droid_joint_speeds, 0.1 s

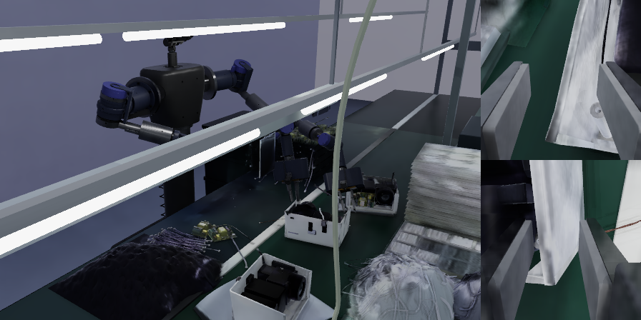R joints 162 -112 -93 -28 -21 92 120, 598 16 121, 30 -18 -94, -95 -12 -28, 23. L joints 25 87 -48 -28 -69 39 58, 821 63 120, 47 -63 -61, -88 -37 -29, 34. Camera 1330 -1475 897, -53 78 -34, 83 56 0

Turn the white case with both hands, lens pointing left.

[0.00, 0.00, 0.00, 0.00, 0.00, 0.00, 0.01, 0.75, -0.05, 0.03, -0.02, 0.10, -0.05, 0.03, 0.10, 0.61]
